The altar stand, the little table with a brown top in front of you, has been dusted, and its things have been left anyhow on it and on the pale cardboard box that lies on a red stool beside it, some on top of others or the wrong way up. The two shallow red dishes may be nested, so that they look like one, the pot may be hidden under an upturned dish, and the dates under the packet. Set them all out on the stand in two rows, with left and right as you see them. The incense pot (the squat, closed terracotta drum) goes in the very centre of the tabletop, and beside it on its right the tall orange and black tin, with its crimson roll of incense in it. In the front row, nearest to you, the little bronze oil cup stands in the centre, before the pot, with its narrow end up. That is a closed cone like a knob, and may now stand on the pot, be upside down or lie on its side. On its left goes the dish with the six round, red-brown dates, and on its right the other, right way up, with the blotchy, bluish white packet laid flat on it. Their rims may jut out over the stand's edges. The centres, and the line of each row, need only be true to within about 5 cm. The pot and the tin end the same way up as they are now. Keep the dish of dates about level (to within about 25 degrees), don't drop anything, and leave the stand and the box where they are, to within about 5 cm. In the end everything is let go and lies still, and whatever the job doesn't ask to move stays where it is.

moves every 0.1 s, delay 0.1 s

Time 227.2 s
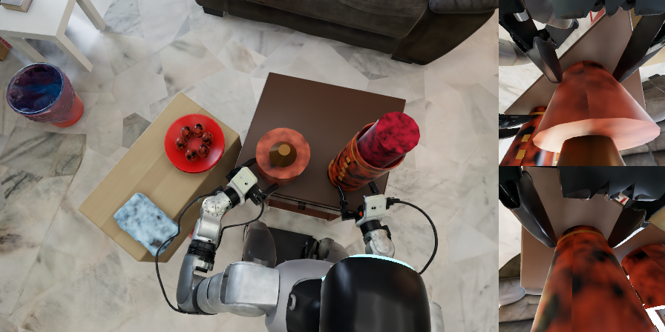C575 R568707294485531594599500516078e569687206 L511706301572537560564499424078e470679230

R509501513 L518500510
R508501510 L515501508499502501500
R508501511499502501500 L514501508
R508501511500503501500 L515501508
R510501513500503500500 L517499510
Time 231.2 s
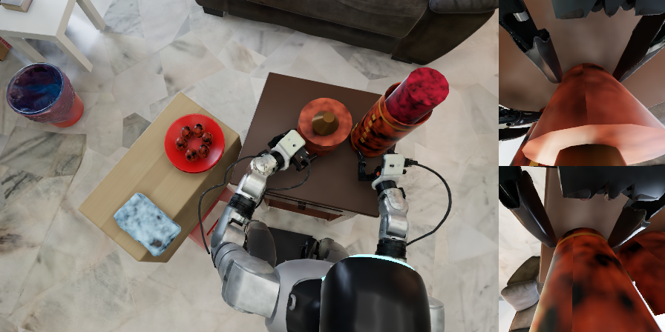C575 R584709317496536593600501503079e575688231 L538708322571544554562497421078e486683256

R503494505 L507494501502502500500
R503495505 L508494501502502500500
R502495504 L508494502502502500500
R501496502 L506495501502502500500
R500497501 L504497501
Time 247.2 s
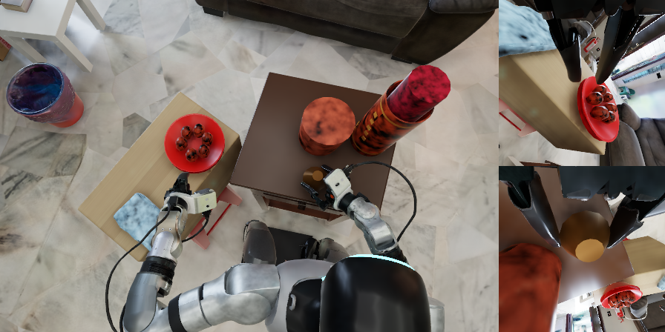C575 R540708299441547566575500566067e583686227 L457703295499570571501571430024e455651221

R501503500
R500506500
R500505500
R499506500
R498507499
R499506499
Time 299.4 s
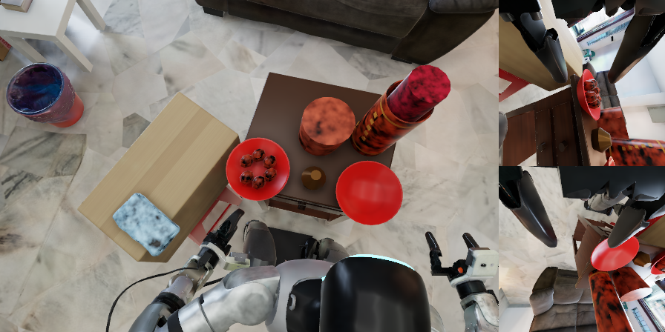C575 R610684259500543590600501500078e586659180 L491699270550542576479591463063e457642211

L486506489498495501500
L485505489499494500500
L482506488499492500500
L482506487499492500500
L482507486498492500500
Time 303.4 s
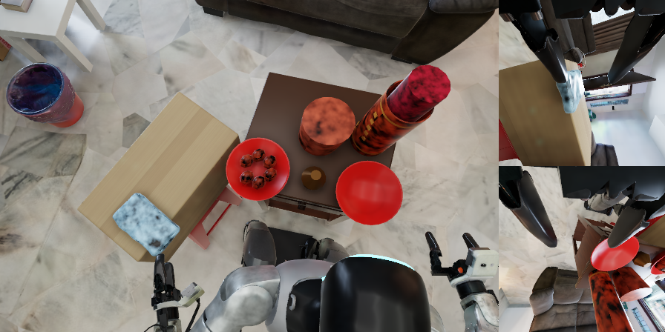C575 R610684259500543590600501500078e586659180 L445707244480524595506597477063e468653199

L491503485497495501500
L492503486497495501500
L492503487497496501500
L492503487497496500500
L492503487496497500500
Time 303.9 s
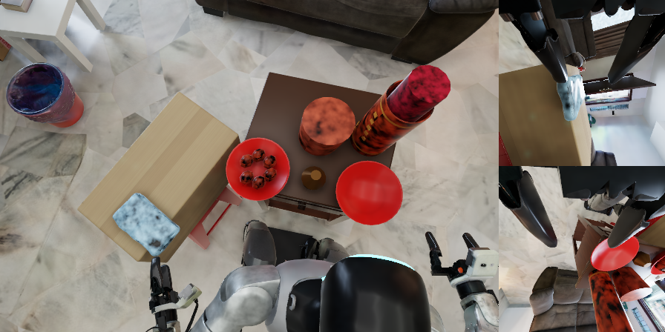C575 R610684259500543590600501500078e586659180 L442708243475523594507597479063e468654200

L492502487496496500500
L493502487496497501500
L493502488497497501500
L493502487497497501500
L493502487497496501500
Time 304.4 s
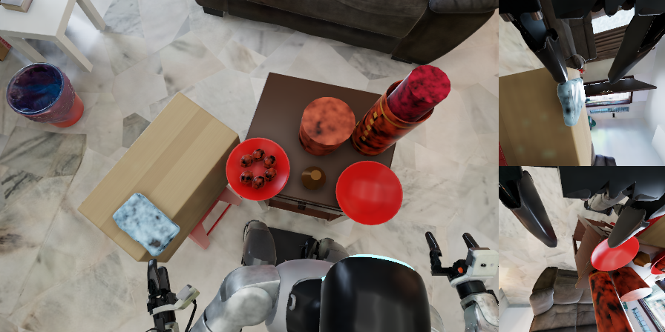C575 R610684259500543590600501500078e586659180 L440708242472522594508598480063e468655200

L493502487496496500500
L493502488497496500500
L492502487496497501500
L492502487496497501500
L494502488496497501500
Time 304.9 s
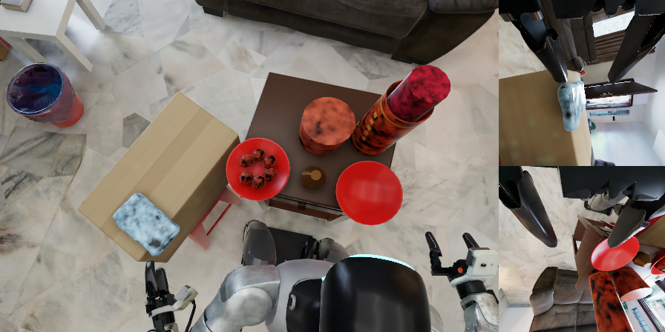C575 R610684259500543590600501500078e586659180 L439708241470522593509598480063e469656200

L495501489497498501500
L496501490497498501500
L496501490496499501500
L497501490496499500500
L498501492496499500500
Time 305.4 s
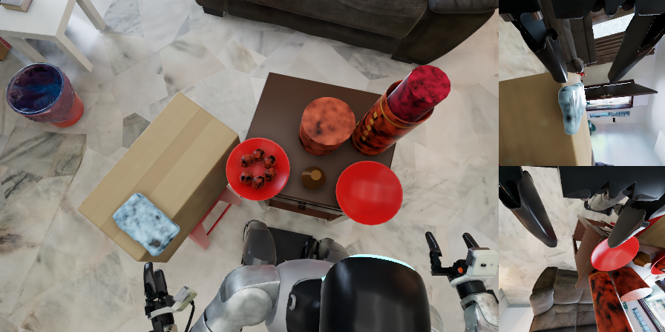C575 R610684259500543590600501500078e586659180 L438709239468522592509598480063e469656200

L498501495
L499500497
hold
hold
L499505502
L499511505
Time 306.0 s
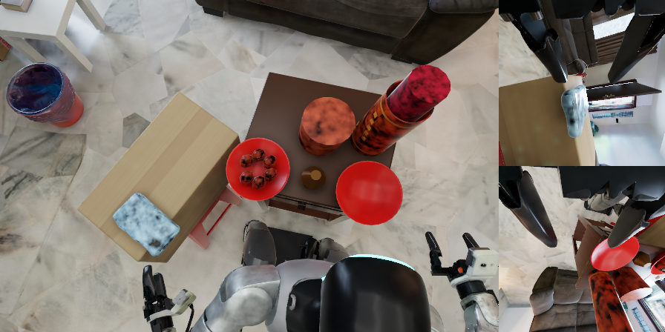C575 R610684259500543590600501500078e586659180 L438709238468525591509597477063e469657201

L499515507
L499514504
L500514504
L500514504
L500515505
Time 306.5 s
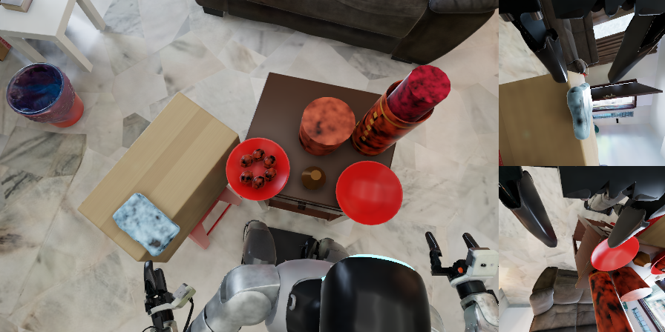C575 R610684259500543590600501500078e586659180 L436715241467524591509597478063e468662204

L500514504
L500513503
L501510502
L501507503
L500506505
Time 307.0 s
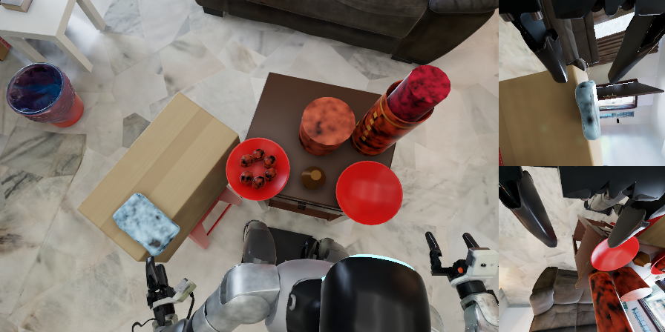C575 R610684259500543590600501500078e586659180 L436719243467525591509597477063e469668209

L500505508
L500506507
L500505507
L500504507
L500503505
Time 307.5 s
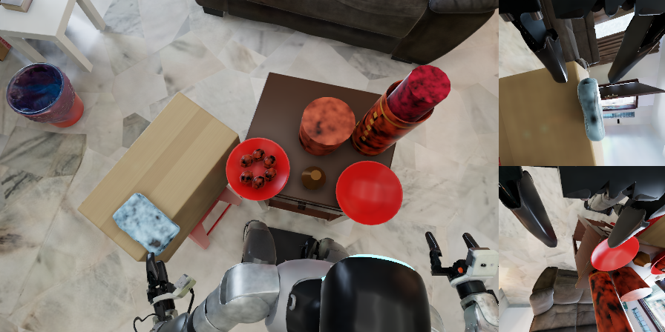C575 R610684259500543590600501500078e586659180 L435721245467525591509597477063e469670211

L500503506
L500502506
L500502506
L500502506
L500502507
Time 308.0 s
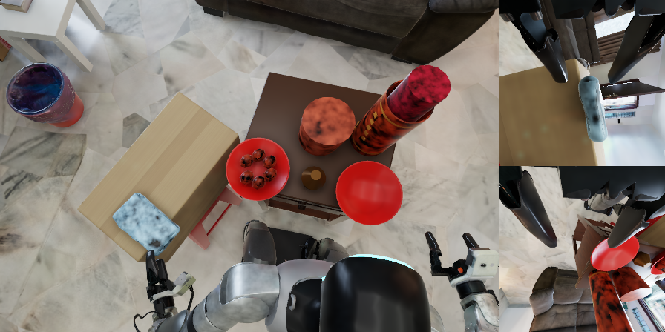C575 R610684259500543590600501500078e586659180 L435722247467525591509597477063e469670212

L499502506
L500502507
L499501507
L500501506
L499501507
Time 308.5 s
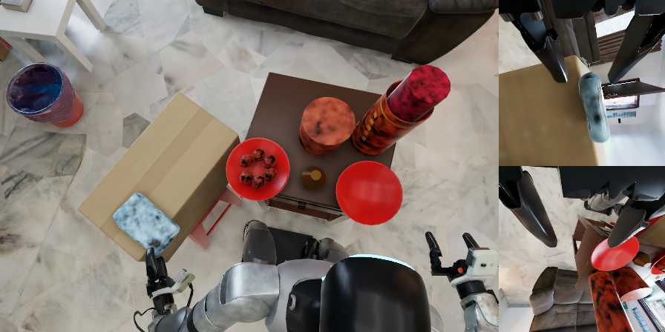C575 R610684259500543590600501500078e586659180 L434722248467526591510597476063e468671213

L499501507
L499501505
L500500503
L501500503
L502500504
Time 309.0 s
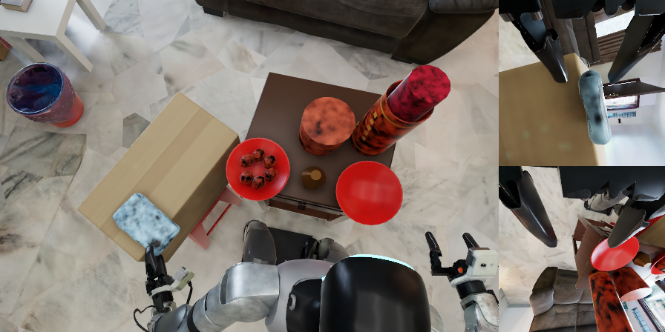C575 R610684259500543590600501500078e586659180 L434723250467525591510597476063e468672214

L501500503
hold
hold
hold
L500500501501500500460
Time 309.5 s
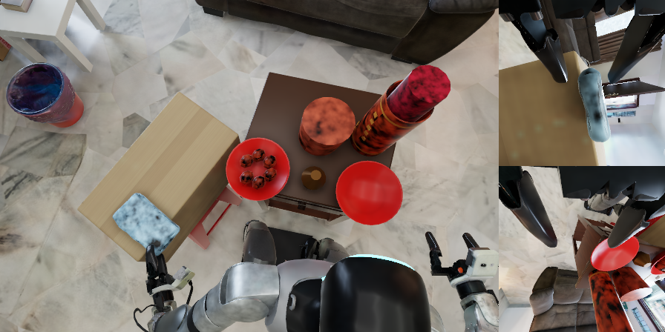C575 R610684259500543590600501500078e586659180 L434723250468525591510597477063e468672214

L500500500500500500460
L500500500500500500460
L501501500500500500468
L500500501501500500472
L500500500500500500472
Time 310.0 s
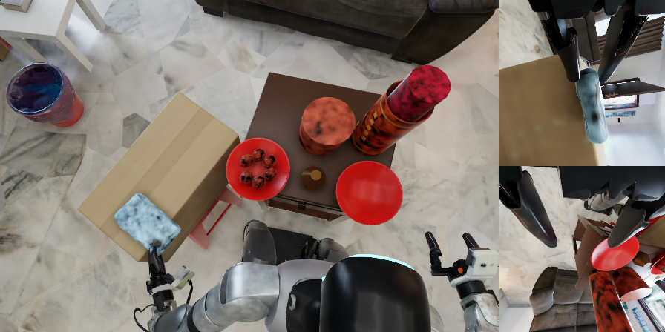C575 R610684259500543590600501500078e586659180 L434723250468525591509597477028e468672214

L501500499500500500473
hold
hold
hold
hold
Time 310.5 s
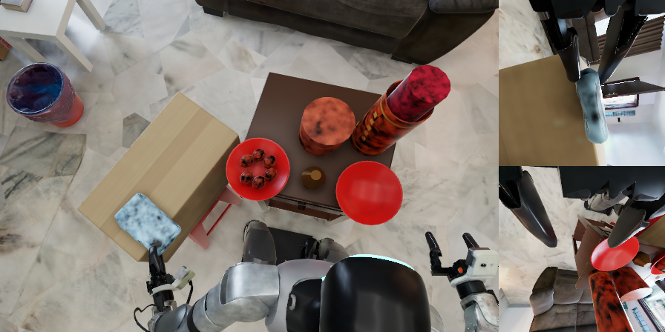C575 R610684259500543590600501500078e586659180 L434723250468525591509597477028e468671213

L499489500
L499478500
L500469504
L500466510504500500490
L501477511504501500490
L500488508503501500490
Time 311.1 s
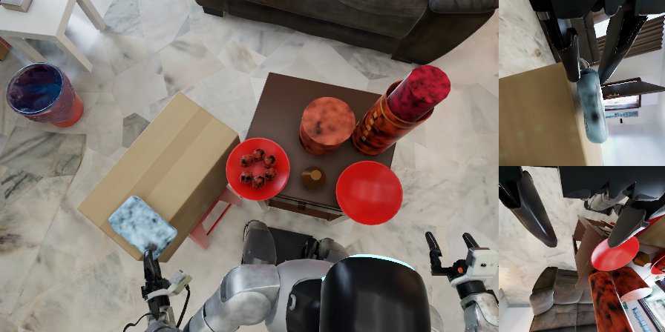C575 R610684259500543590600501500078e586659180 L434714248467528590510596474028e467661205

L499496505
L499497503
L499497503
L499497503
L499497502
L500498501
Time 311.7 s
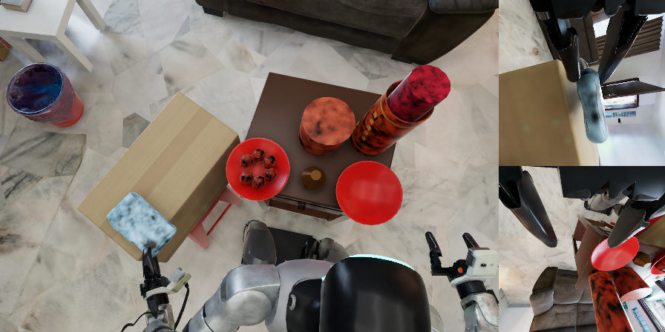C575 R610684259500543590600501500078e586659180 L433713250468526591509597476028e466659204

hold
hold
hold
L504497503501503501490
L508494508501506501490
L511493511500508500490
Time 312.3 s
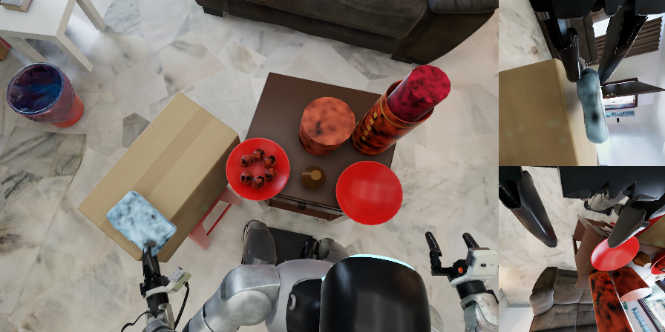C575 R610684259500543590600501500078e586659180 L434711251470525592508597477027e466658204

L512493512500508500490
L512494512500509500490
L513494512500509500490
L513494511500509500490
L513494511500509500490
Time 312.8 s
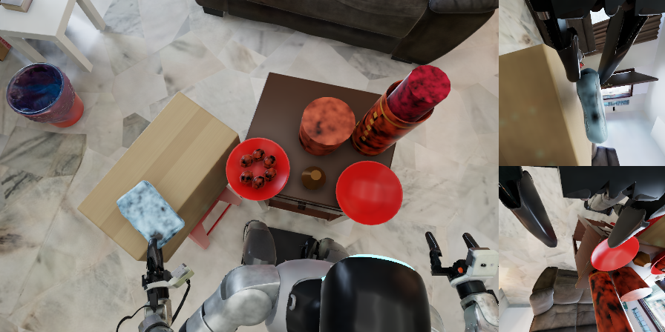C575 R610684259500543590600501500078e586659180 L439708255480524595506597476027e464656205

L510495510500507500490
L510495510500507500490
L511495510501508500490
L513494511501509501490
L513493511501509500490
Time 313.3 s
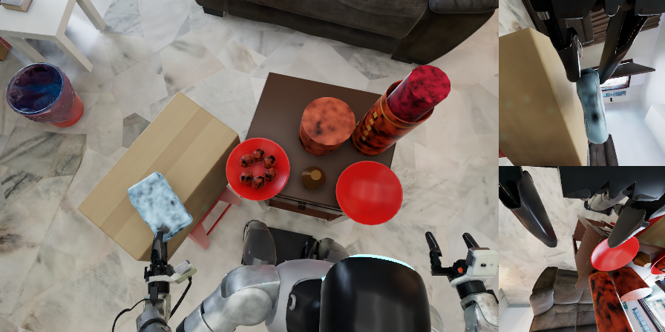C575 R610684259500543590600501500078e586659180 L443706260491524597503597476027e462653206

L514492512501509500490
L511494510500508500490
L512495509500508500490
L512495509500509500490
L514494510501510500490
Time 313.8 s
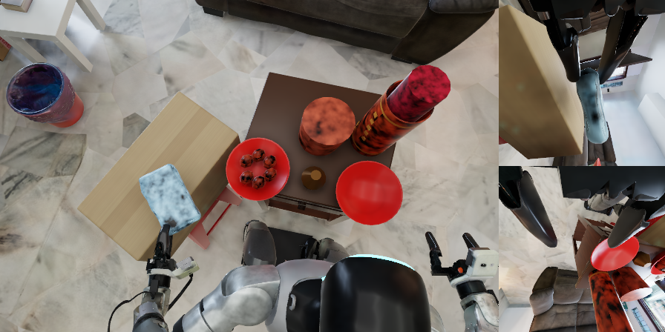C575 R610684259500543590600501500078e586659180 L448702264504523597499597477027e460651208

L515494510501510500490
L515494510501510500490
L515494510501510500490
L515494510501511499490
L516494509500511499490
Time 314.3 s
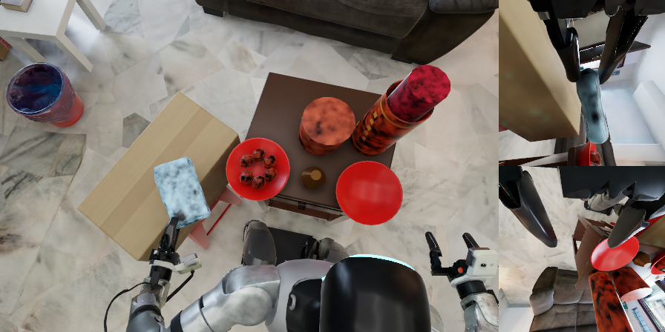C575 R610684259500543590600501500078e586659180 L454700269519523596495597478027e458649211

L516494509501511499490
L514495508501509500490
L514495508501510500490
L515494509501511500490
L517494509501512499490
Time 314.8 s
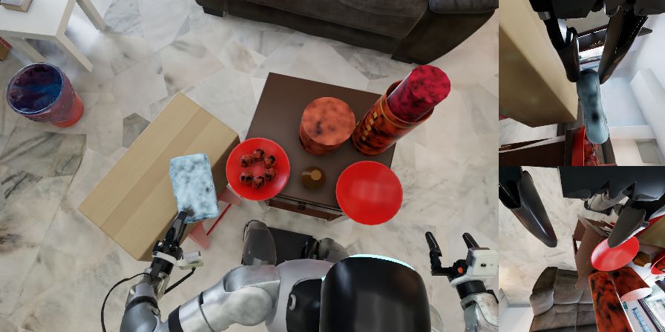C575 R610684259500543590600501500078e586659180 L459698272533523591492597478027e457647214

L517494509502511499490
L513495507502508499490
L514496506501509499490
L515495507501510499490
L518494508502512499490
